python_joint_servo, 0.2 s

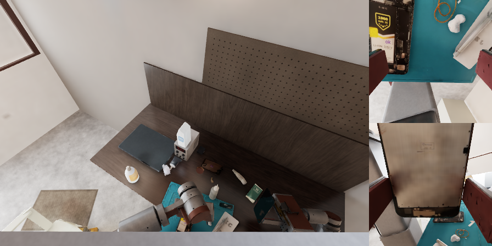R joints 95 -77 -58 -41 83 125 -109, 238 -310 242, 4 99 15, 94 2 -33, 65. L joints -88 -114 155 -73 3 87 -55, 236 -68 109, -10 -18 -98, -17 -97 19, 80. Torso joints 364. Base. Camera 62 -1 981, 64 -1 -76, 0 -100 1
right.servo_j([1.662, -1.344, -1.012, -0.722, 1.454, 2.181, -1.909])
right.gripper.move(0.065)
left.servo_j([-1.532, -1.987, 2.697, -1.280, 0.045, 1.524, -0.967])
left.gripper.move(0.080)
torso.move(0.364)
base.move(0.000, 0.000, 0.000)

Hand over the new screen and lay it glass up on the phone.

right.gripper.move(0.055)
left.servo_j([-1.532, -1.979, 2.678, -1.281, -0.102, 1.405, -1.112])
